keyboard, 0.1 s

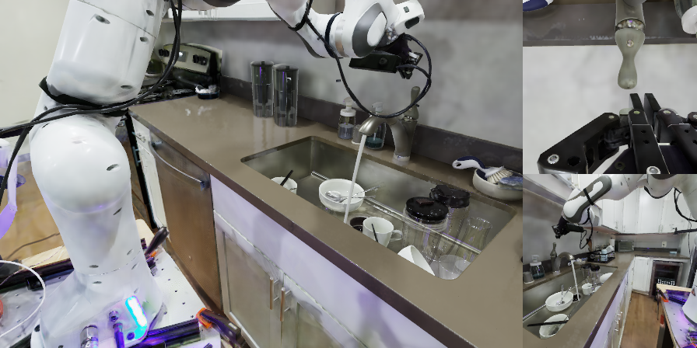R 421 156 913, 61 67 42, -58 1 82, 9. Camera 450, -1 47 89, 100 2 0

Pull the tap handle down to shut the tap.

> d3 r1 w3
